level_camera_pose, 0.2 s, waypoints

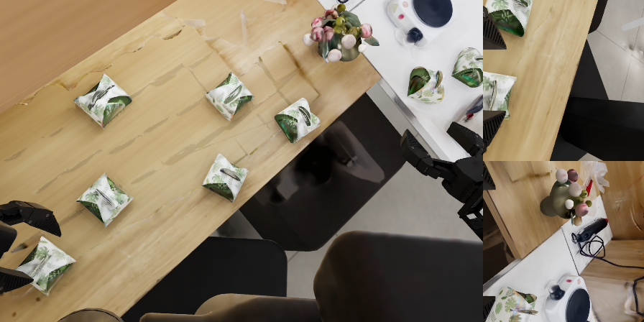R 567 711 231, -19 57 80, 98 3 21, 108. L -115 731 -14, 51 83 -22, -46 4 -89, 70. Camera 841, 26 95 19, 96 -27 0
R642678308481557580598503521108 L471683246551583478454504411070

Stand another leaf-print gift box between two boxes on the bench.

L463682249539588472442501419070
